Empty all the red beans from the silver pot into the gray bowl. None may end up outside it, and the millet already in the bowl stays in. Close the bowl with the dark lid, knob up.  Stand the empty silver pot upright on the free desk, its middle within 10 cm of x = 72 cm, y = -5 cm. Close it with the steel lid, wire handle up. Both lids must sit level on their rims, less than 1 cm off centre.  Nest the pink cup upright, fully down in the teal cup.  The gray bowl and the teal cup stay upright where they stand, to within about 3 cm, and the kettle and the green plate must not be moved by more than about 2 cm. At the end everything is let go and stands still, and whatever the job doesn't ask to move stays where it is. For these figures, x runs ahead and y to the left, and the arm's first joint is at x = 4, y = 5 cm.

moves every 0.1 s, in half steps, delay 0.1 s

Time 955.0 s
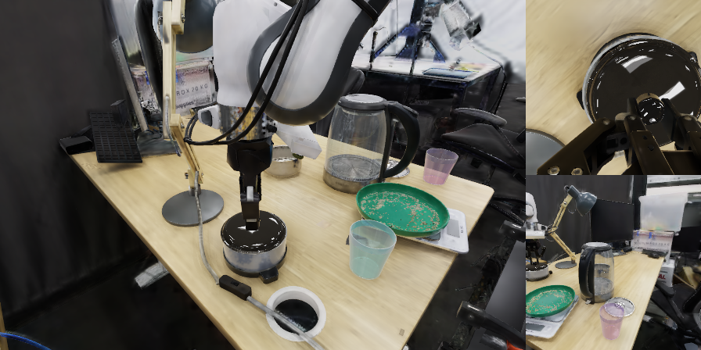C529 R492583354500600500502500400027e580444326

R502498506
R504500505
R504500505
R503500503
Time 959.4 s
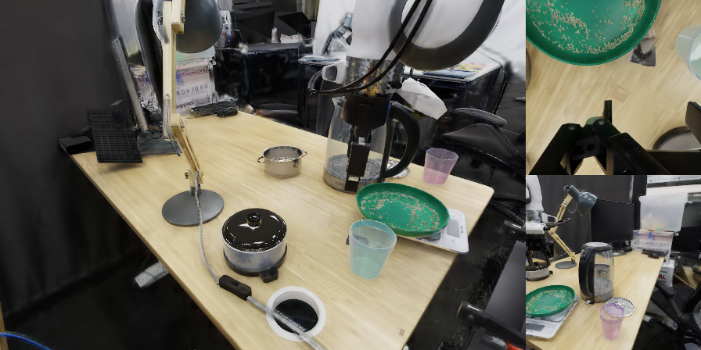C529 R541571368497600501470500405071e610425316

R595486524508516510500
R581486520507514508500
R583484522507514508507
R583484522507514508507
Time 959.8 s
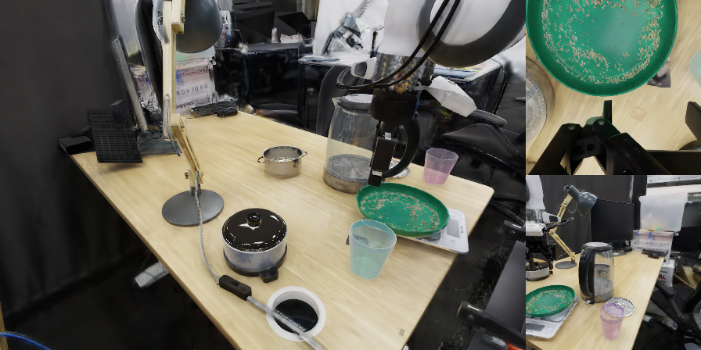C529 R553570371496600502463500407072e616424313

R591484525508516510506
R579486521507512508500
R581486522507512508500
R584486523507514508500
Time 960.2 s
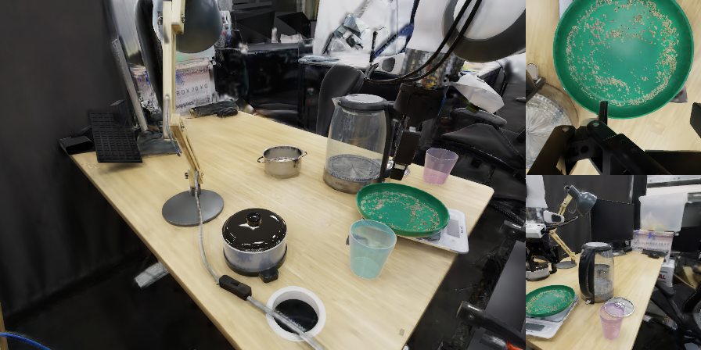C529 R565569375494600503456500410078e621422310

R592486527510516509500
R577488522509512507500
R578488524509512507506
R579490527509514507506
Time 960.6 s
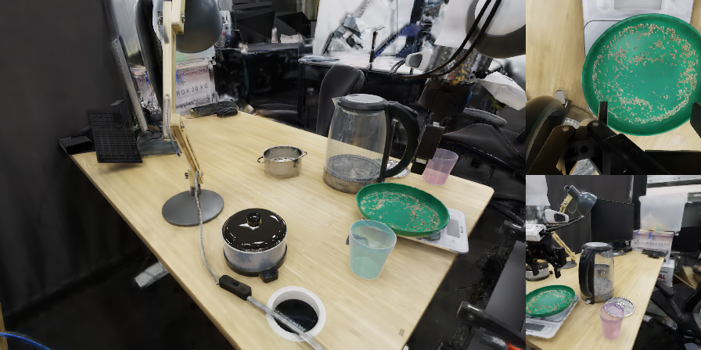C529 R577569378493600504449500414079e626422308

R586490535509516507505
R574492531509512507500
R574494536509512507500
R574496542509512507500
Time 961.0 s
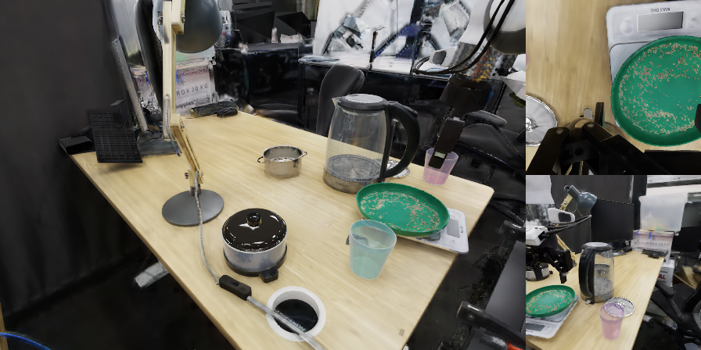C529 R589568383492599506442500418084e629421307

R579498549507514506500
R566500543507512506500
R560506556508512503500
R556510568508510503500
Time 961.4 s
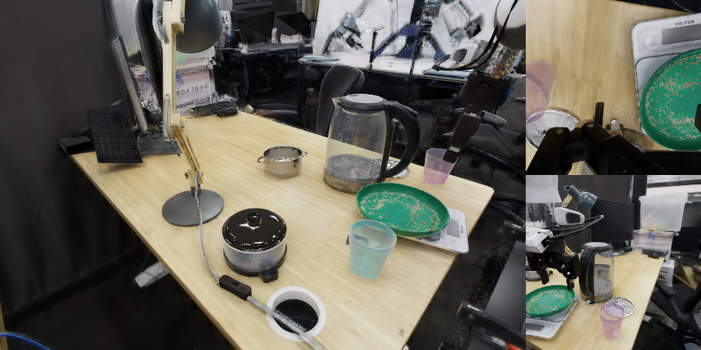C529 R599568388490599507437499423084e631421308

R560516584507512502500
R552518574506510500500
R547524583506508498500
R543530589506508498500
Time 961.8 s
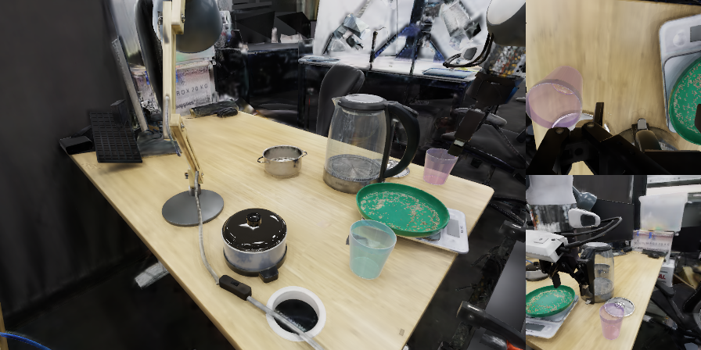C529 R607569396487599509432498427084e630422313

R542532597507508497500
R538530588507506495500
R536532583506504493500
R534528573504504494500
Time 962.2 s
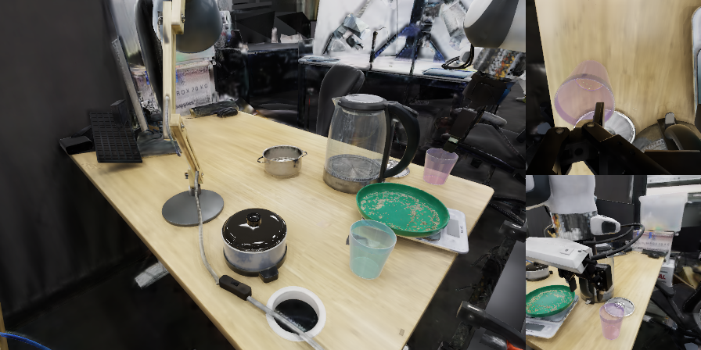C529 R611572406486598510429497429084e625424322

R534524566505502496500
R533522558505502496500
R531518548
R524514540
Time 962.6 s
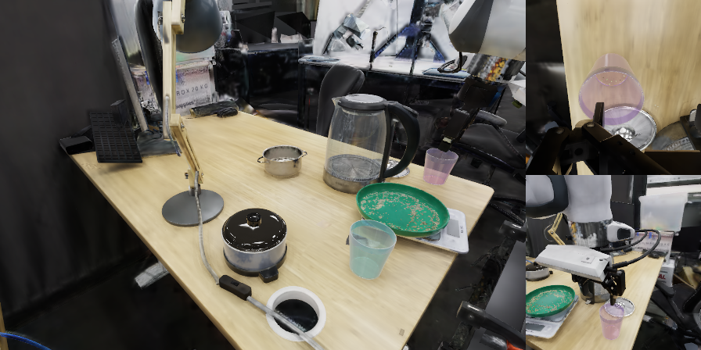C529 R614575414487598512428499431084e621427329

R520512535501502497500
R517510532
R518510530
R518510530
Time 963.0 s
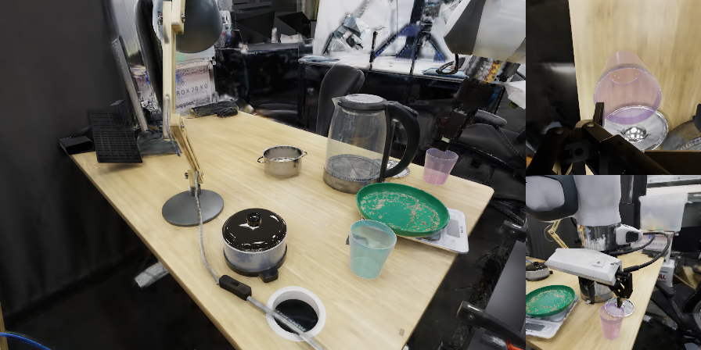C529 R615576418487598512427499431084e619429332

R518510523
R513508518
R512506515
R511504511
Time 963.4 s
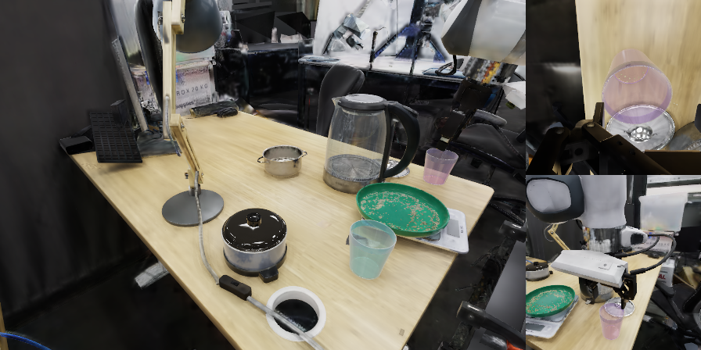C529 R616577420487598512427499431084e619429334

R511504511
R510502509
R510502509
R508502505
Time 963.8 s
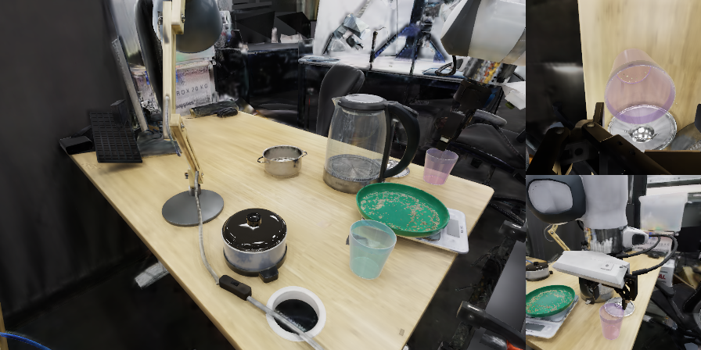C529 R617577421487598512427499431084e619430335

R506502504
hold
hold
hold
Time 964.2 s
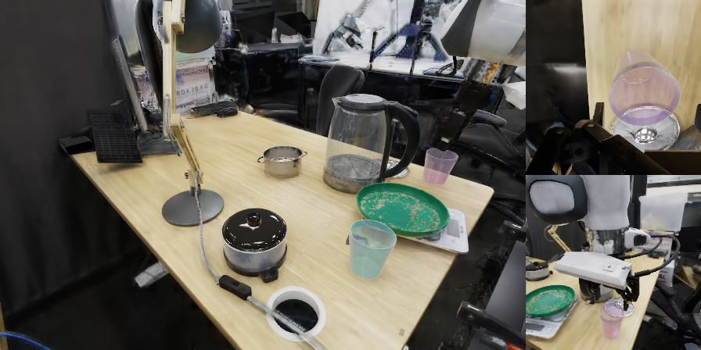C529 R618577421488599512427499431084e618430335

hold
R499514503
R499524503
R501532502
R503534503
R504532505
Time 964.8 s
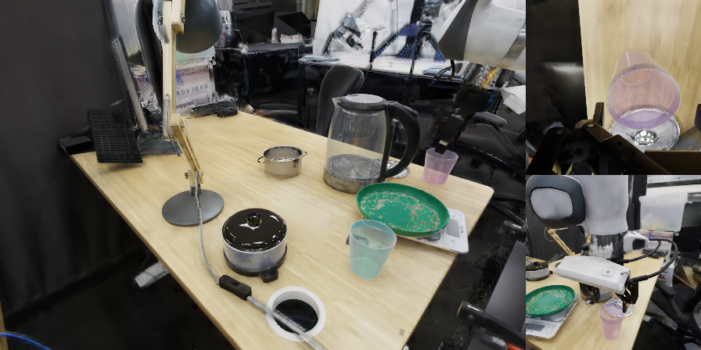C529 R617580421487598512427499431084e618431337

R503526507
R503524507
R503522507
R502520506
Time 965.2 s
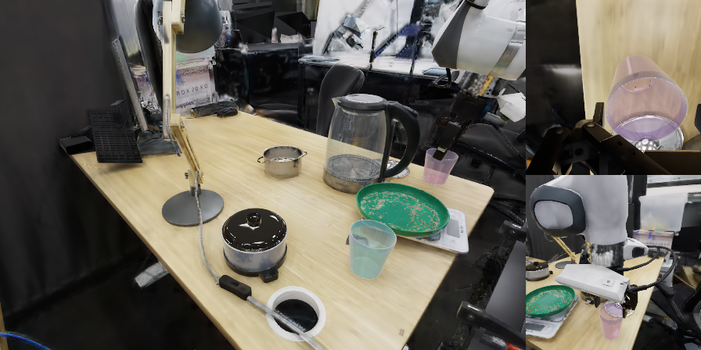C529 R617584421488598512427499431084e616433341

R504514505
R504508505
R504502505
R504500505
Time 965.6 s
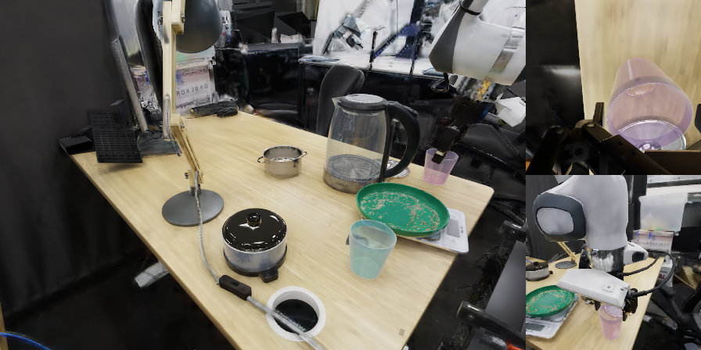C529 R617586421488599512427499431084e616435343

R501498504
hold
hold
hold
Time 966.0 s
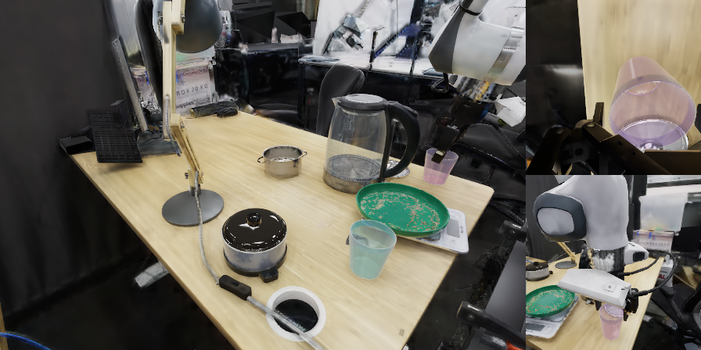C529 R617586422488598512427500431084e616435343

hold
hold
R502500499500502500460
R502500499500502500460
R501500497500500500460
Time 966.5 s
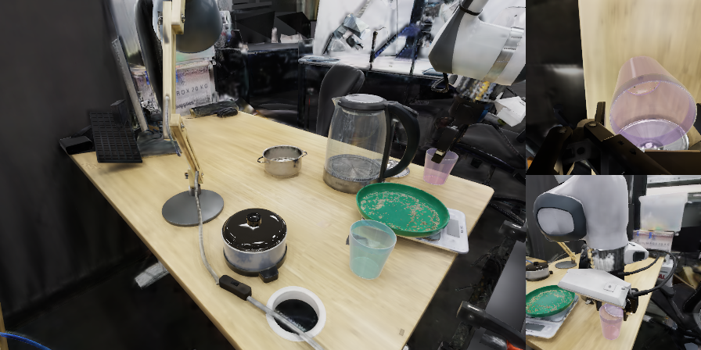C529 R617586422488598513427500431079e616435343

R499500498500500500460
R499500498500500500460
R499500498500500500460
hold
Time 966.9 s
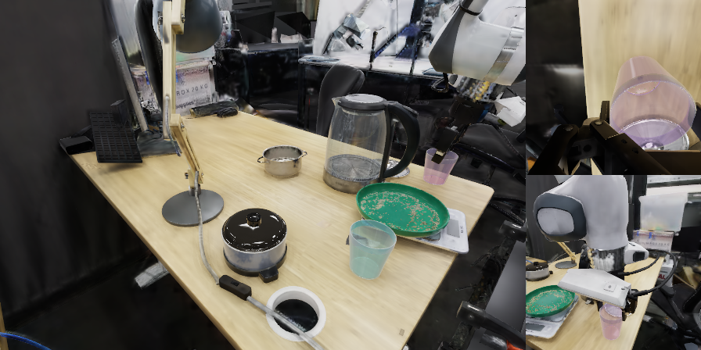C529 R617586422488598513427500431075e616434342

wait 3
R498460484
R496418472500498500490
R480396433500496500490
R460386395499494503490
R458412396496494506490
